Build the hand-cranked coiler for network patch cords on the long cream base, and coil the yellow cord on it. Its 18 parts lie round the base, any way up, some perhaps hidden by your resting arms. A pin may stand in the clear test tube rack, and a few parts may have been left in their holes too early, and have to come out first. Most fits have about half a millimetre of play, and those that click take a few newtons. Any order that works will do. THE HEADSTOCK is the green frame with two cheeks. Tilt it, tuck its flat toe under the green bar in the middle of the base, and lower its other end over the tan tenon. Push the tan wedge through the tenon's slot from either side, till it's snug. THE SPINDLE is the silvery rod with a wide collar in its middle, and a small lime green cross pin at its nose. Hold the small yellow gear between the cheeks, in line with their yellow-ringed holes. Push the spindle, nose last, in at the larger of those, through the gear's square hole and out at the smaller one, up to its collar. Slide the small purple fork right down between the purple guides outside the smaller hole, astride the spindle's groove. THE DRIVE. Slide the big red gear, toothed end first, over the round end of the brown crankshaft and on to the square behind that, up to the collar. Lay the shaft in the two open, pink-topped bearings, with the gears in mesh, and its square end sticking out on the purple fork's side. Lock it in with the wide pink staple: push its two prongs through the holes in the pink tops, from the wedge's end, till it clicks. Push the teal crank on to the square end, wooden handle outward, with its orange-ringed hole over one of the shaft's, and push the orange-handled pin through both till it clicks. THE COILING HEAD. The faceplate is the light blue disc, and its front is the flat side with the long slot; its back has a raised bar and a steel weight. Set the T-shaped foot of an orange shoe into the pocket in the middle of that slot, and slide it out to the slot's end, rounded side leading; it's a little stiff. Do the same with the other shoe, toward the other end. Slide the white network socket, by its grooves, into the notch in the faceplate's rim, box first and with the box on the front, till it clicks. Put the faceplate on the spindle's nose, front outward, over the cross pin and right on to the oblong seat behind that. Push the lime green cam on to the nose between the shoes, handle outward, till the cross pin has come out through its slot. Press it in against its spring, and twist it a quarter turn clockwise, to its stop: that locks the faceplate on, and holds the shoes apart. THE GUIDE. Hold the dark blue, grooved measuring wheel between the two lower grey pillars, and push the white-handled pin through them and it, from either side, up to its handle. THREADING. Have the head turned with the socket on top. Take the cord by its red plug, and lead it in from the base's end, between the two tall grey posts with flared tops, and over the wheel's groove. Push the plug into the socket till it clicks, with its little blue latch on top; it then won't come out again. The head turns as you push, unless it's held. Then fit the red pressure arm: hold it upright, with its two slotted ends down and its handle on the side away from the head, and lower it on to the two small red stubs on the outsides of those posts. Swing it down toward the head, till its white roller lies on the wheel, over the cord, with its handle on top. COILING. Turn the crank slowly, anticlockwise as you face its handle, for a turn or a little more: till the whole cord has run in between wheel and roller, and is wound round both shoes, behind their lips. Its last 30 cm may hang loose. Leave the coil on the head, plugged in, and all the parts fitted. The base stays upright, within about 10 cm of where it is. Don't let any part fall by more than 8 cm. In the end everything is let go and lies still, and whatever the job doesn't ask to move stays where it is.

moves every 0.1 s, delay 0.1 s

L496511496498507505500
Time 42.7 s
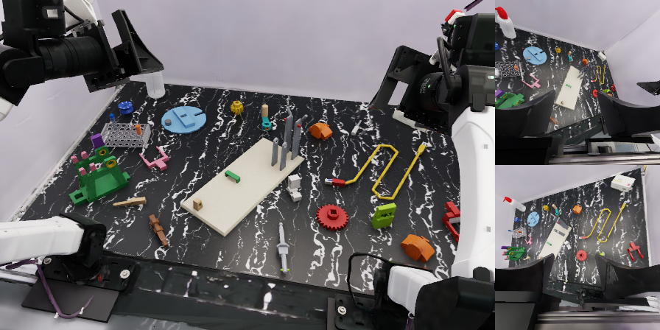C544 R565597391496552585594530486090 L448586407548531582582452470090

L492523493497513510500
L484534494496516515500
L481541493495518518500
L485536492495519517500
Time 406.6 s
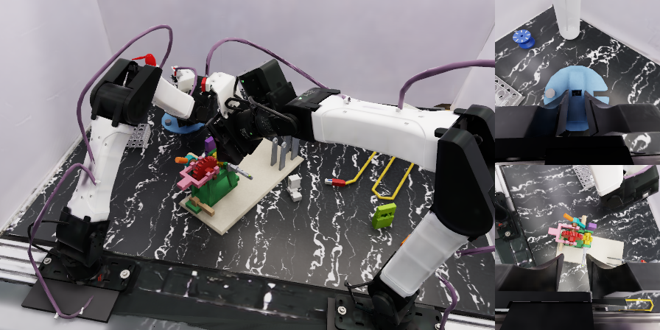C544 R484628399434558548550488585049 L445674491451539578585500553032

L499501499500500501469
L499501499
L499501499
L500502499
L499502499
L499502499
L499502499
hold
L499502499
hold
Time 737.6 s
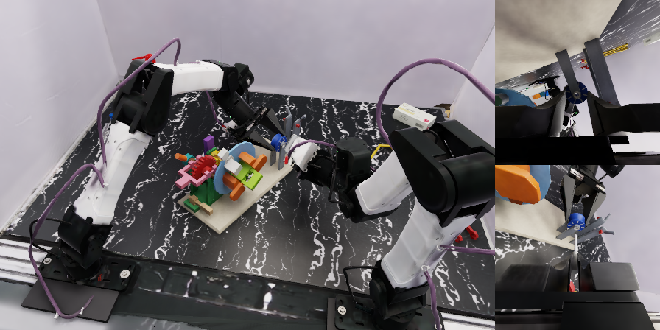C544 R531654421445523580548430553012 L517657436569566472561467572043

L500496500
L501496500
L500496500
L500496500
L500496500
L500496500
L501496500
L500496500
L501496500
L500496500
L500496500
L500496501
L501496500
L501496500
L501496500
L500496501
L500496501
L501496501
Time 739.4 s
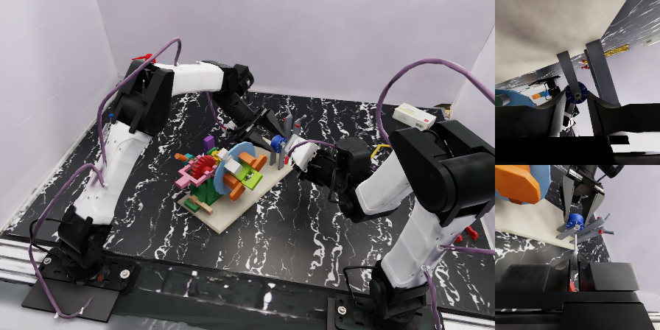C544 R531654421445523580548430553012 L517658436569566472561468573043

L501497500
L501498500
hold
hold
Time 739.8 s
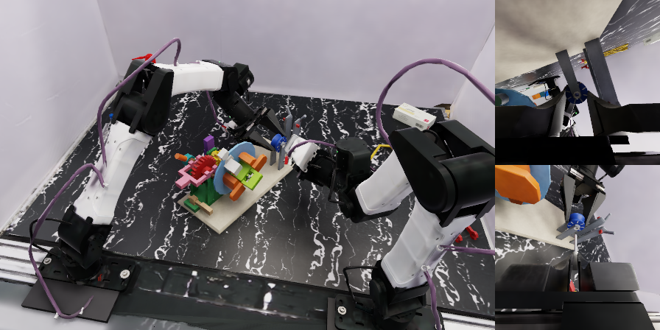C544 R531654421445523580548430553012 L517657436569566472561467572043

hold
L500498500
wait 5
R498500502
R496500505500499500490
R496500506
R494498508
R493493511
R492490512503499501490
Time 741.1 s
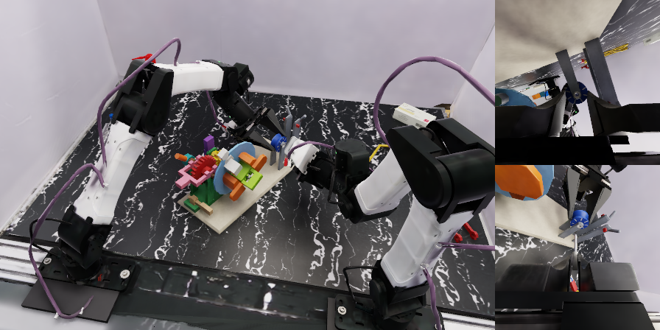C544 R531656421446526580547431555012 L517657436569566472561467572043

R492489511503498501490
R493490508503498501490
R494490507503499501490
R494490507503499501490
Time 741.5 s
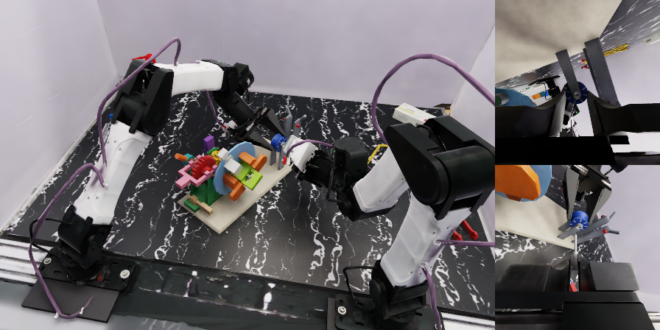C544 R530656422445526580547431555012 L517657436569566472561467572043

R494490507503499501490
R495491506
R497494504
R499497501
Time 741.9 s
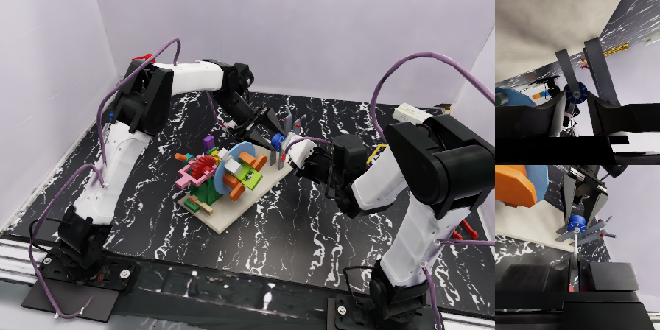C544 R529654424445524580547430553012 L517657436570566472561467572043

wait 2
R498498501
R497498502
R496498504501499500490
R496499505
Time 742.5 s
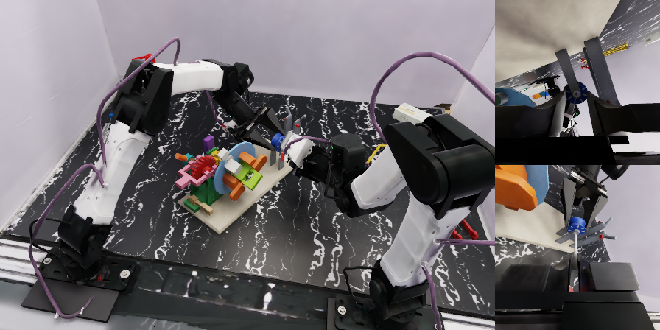C544 R528654424444524580547430554012 L517657436570566472561467572043

R497499505
R496499505
R497498503
R498499502
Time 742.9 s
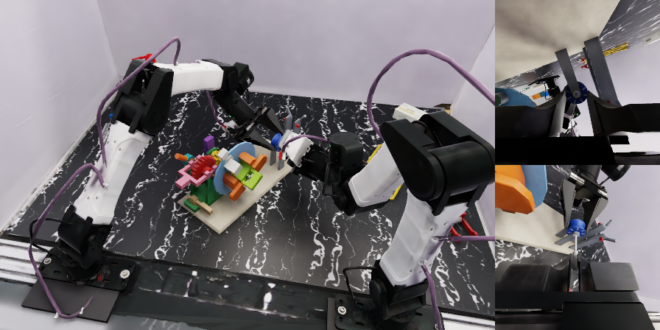C544 R527654425444524579546430554012 L517657436570566472561467572043

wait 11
R499498501501500501490 L500499500
R498498501502500502490 L500498499
R498499501 L500499499
R497500500500500501490 L499500499
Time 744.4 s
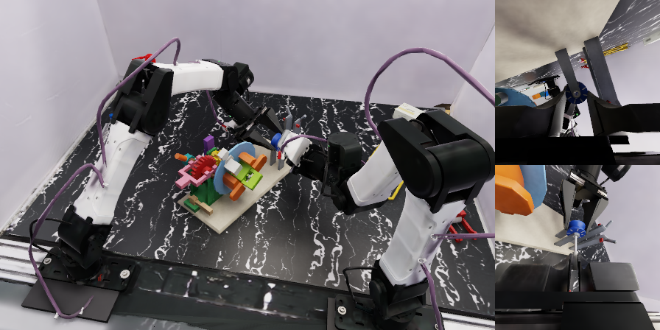C544 R527654426444523580547429553012 L517656436570566472561467572043

R497499500 L500500500
R497497500
R497497502
R497496503500499501490 L500499500
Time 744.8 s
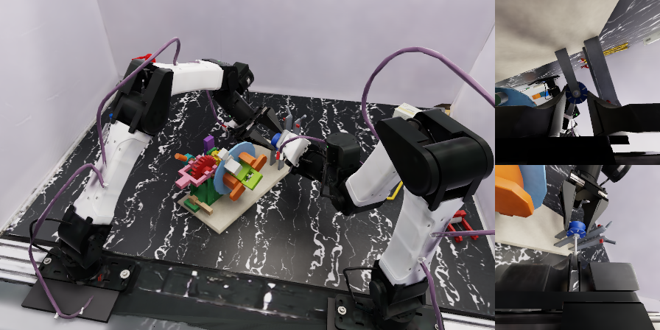C544 R526654426444523580547429552012 L517656436570566472561467572043

R497498503
R496499503 L499499499
R495500503 L500500500
R495500502 L500501500
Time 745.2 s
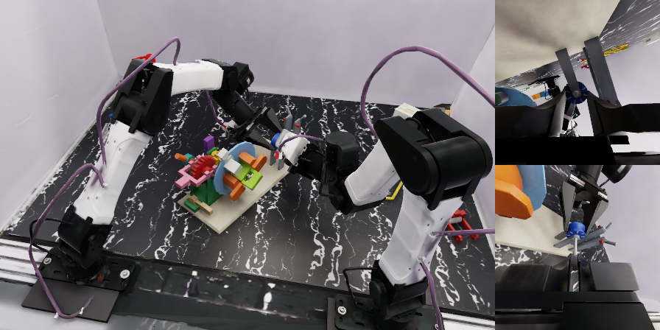C544 R526654427444522580547429552012 L517656436569566472561467572043

R498499501 L500500500
R501498501499501501490
hold
hold
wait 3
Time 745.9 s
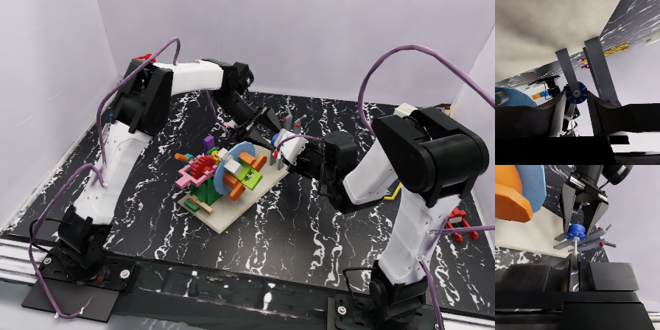C544 R525654427444522580546429552012 L517656436569566472561467572043

hold
hold
hold
hold
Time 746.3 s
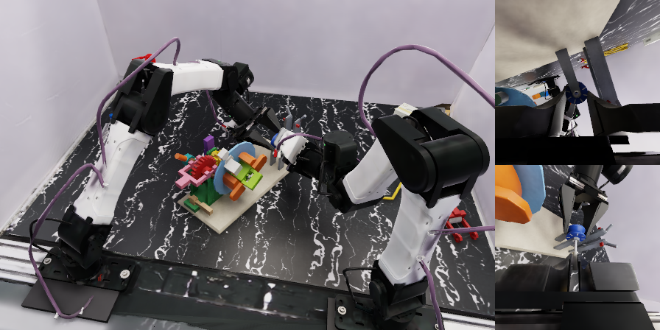C544 R525654427444522580547429553012 L517656436569566472561467572043

hold
hold
hold
R499501501 L500499500
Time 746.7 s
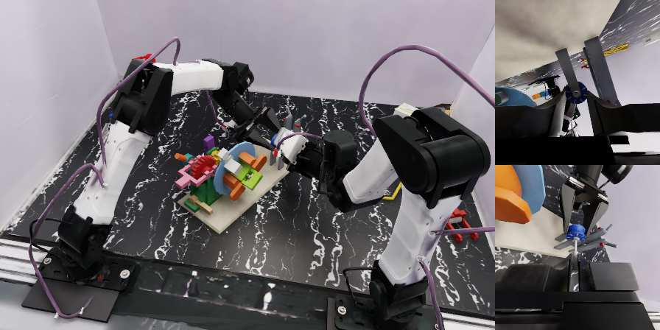C544 R525654427444523580547430553012 L517656436569566472561467572043

R498503501500500500490 L500498500
R496503502 L500499499
R495502502 L500500499
R494501503 L501500500
R493499504
R492498505 L501499500
R492498507 L501498501
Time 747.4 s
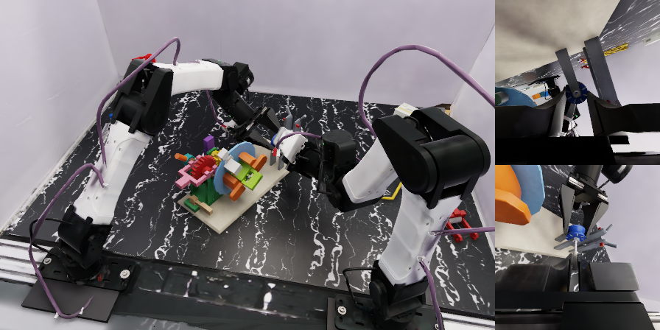C544 R524654428444523580547430553012 L517656436569566472561467572043

R492500507 L500499500
R493501507 L500499499
R492502506 L500500499
R491503506 L501501500
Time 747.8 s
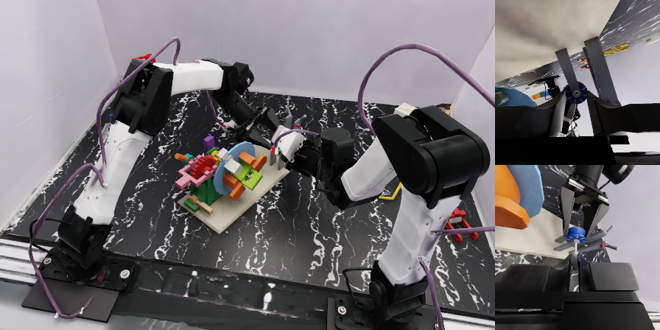C544 R524654428444524580547430554012 L517656436569566472561467572043

R490502506 L501500500
R490501507 L501499501
R492500508
R494501509 L500499500
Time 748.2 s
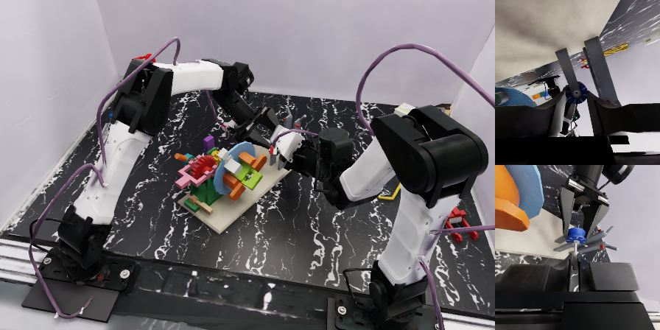C544 R523654428445524580548430553012 L517656436569566472561467572043

R494501508
R494501508
R494501508
R494501508
R494501508
R494501508
R494501508
R494501508
R495500508
R495500508
R495501508
R494501508
R494501508
R496502505500500500490 L501499500
R498504501 L501498500
R497503502 L500499499
R495503502 L500500499
R493501503 L500501500
R492499504 L501501500
R492498506 L501499500
R493498507 L501498501
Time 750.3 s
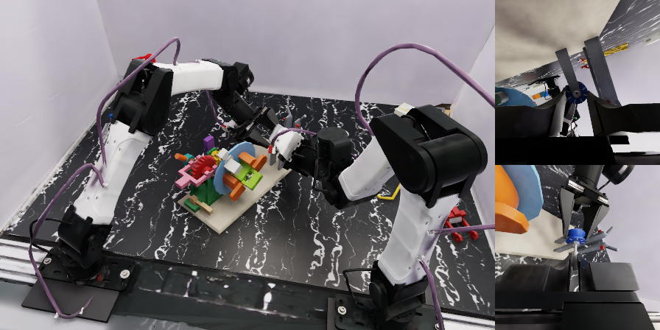C544 R523654429446524580548430553012 L517656436569566472561467572043

R493500507 L500499500
R492501508 L500499499
R491503507 L500500499
R490504507 L500501500
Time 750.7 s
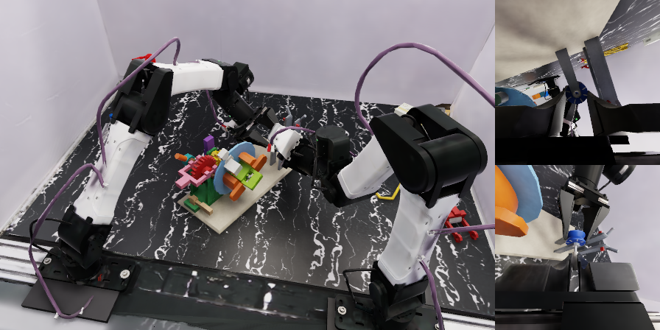C544 R522654429446525580548431554012 L517656436569566472561467572043

R489502507 L501500500
R489500508 L501499501
R491500508
R493501509 L501500500
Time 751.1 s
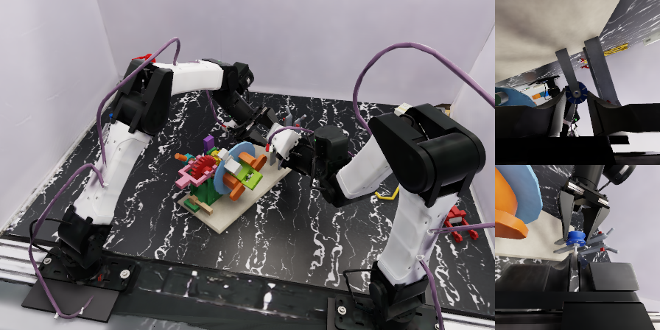C544 R522654430447525581548430553012 L517656436569566472561467572043

R493501509
R493501509
R493501509
R493501509
R493501509
R493501509
R493501509
R493501509
R493501509
R493501509
R493501509
R493501509
R493500509
R496502505500499500490 L501498499
R499504501499500500490 L501497499
R497504501 L500499499
R496503501 L500501498
R495501502 L501501499
R494499502 L501501500
R495499505 L501499500
R496498507501500500490 L502497500
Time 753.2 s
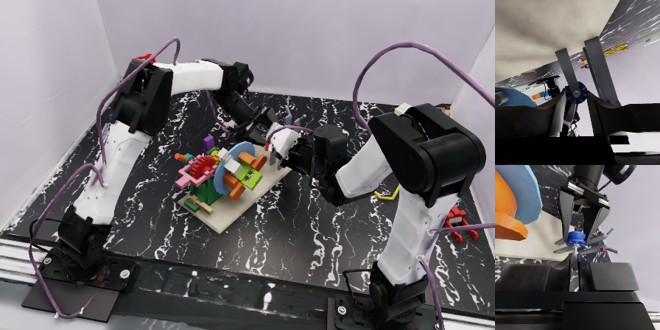C544 R522654430447526581548431554012 L516656436569566472561467572043

R494500507 L501498499
R492502507 L500499499
R491503507501499500490 L500500499
R490504506 L501502500
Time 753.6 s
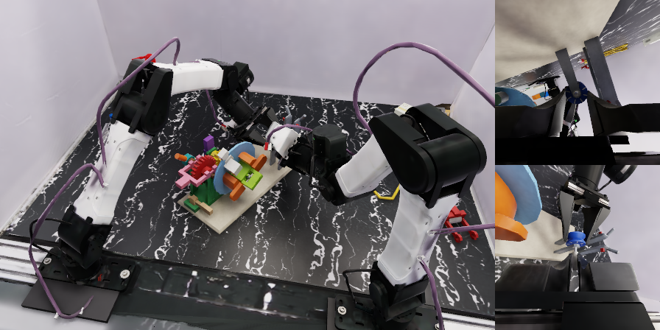C544 R522654430447526581548431554012 L516656436569567472561467572043

R492502507 L501500500
R494500508
R494500508
R494500508
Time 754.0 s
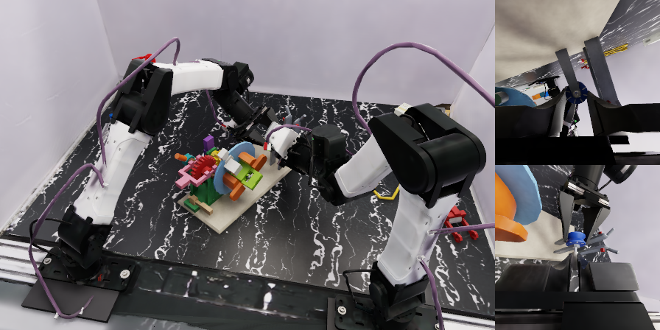C544 R521654430448526581548431553011 L516656436569567472561467572043

R493501508
R493500508
R493500508
R493501508
R494500508
R494501508
R493501508
R493500508
R494501508
R494500508
R493501508
R496502504500500500490 L501498499
R499504501 L501497499
R498504501 L500499499
R496503500499500500490 L500501498
R495501501 L501501499
R494499502 L502501500499501500490
R495498504 L502499500
R497497506501499500490 L502497500
R495500506 L500498499500500499490
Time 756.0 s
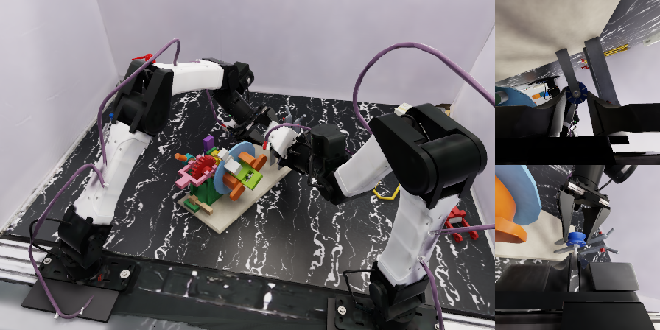C544 R521654430448527581548431554012 L517656436569567472561468573043

R493502506 L500499498
R493503506 L500500498
R491504505501499500490 L501502499
R493502506 L501501499
R494501507 L501499499
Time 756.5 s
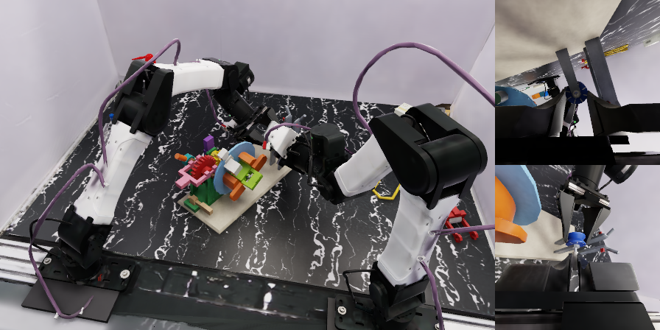C544 R521654430449527582548431553012 L517656436569567471561469573043

R495500507
R494500507
R494501507
R494501507
R494501507
R494500507
R495500507
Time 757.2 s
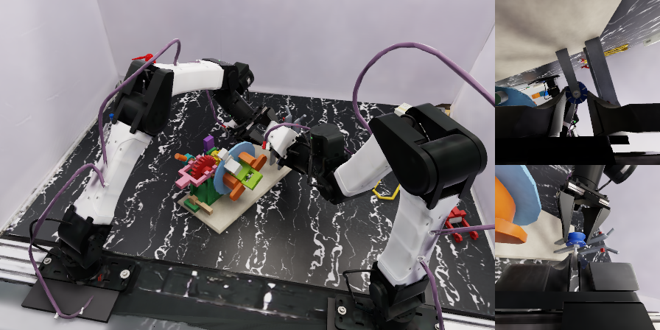C544 R521654430449527582548431553011 L517656436569566471561468573043

R494500507
R494500507
R494500507
R495501507
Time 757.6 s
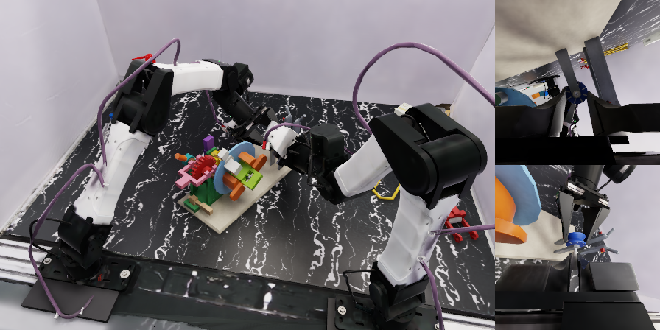C544 R521654430449527582548431553011 L517656436570566471560468573043

R494501507
R494500507
R494500507 L500500500500500500514
R495501507 L500501500499500501508
R494501507 L500501500499500501508
R495500507 L496505500500500503500
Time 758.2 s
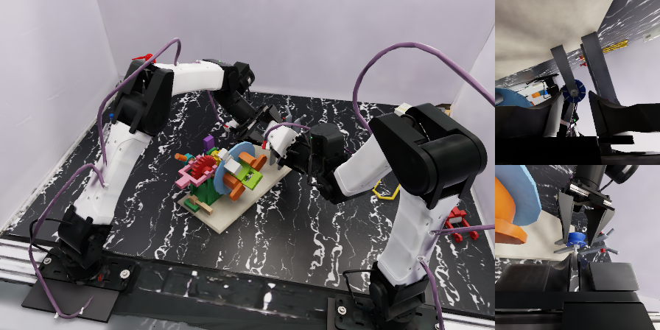C544 R521654430449527581548431554011 L518655436572563471560466572052

R495500506 L492507504500499504500
R495500506 L490509506501498505500
R495500506 L490509506501498505500
R495501506 L491509504501499505500
R495500506 L492509504500499505500
R495500506 L492508504500499505500
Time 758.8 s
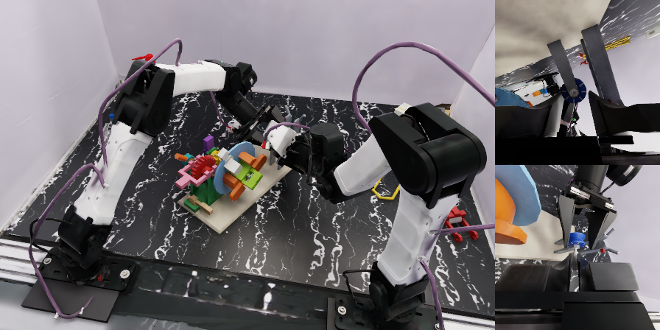C544 R521654430448527581548431554011 L519655435572563470560466572052

R496500505 L493507504500499504500
R496501505 L495505503500499503500
R496501505 L498505501
R496501505 L500503499
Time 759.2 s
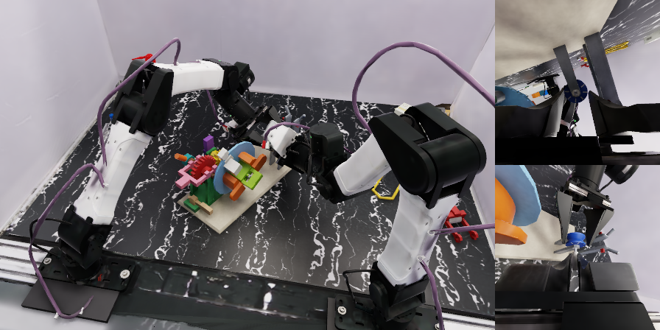C544 R521654430448527581548431554011 L517656436570566471560468573052

R496501505 L501502499
R496500505 L502502499
R496500505 L502501499
R496501505 L502502499
R496501505 L501502499
R496501505 L501503498
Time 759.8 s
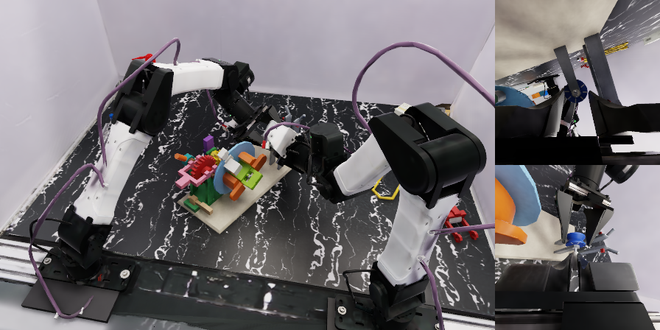C544 R521654430448527581548431554011 L517656436570566471560468573052

R496501505 L501502498
R496501505 L501502499
R496501505 L501502499
R498503502500500500490 L501502499
R500505499 L501502499
R499504499 L501502499
R498503498 L500502499
R497501499 L500502500
R497499500 L500502500
R497498502 L500502500
R498497504501500500490 L501502499
R497499504 L500502499
R495501504 L500502500
R494503503 L500502500
R493504503500500500490 L500502500
R494502504
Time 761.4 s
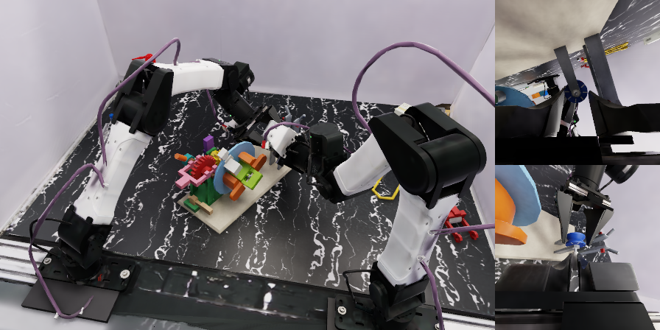C544 R521654430449527582548431553011 L517656436570566471561468573052

R496500505
R497500504
R497501504
R498501502
